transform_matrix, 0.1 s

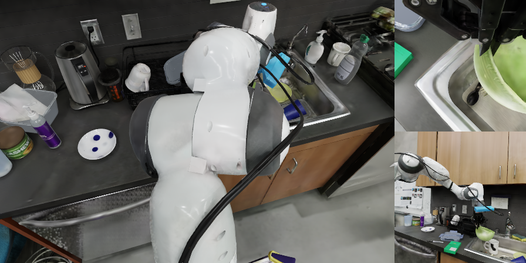R 564 -375 273, 4 -4 -100, 65 -76 5, 5. Camera 0 19 927, 57 -21 -79, -34 -94 1
matrix: 0.762 0.647 0.038 0.564 0.648 -0.761 -0.035 -0.375 0.007 0.052 -0.999 0.273; gripper: 0.005

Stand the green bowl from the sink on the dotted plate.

matrix: 0.741 0.670 0.047 0.545 0.671 -0.740 -0.030 -0.331 0.014 0.054 -0.998 0.283; gripper: 0.000
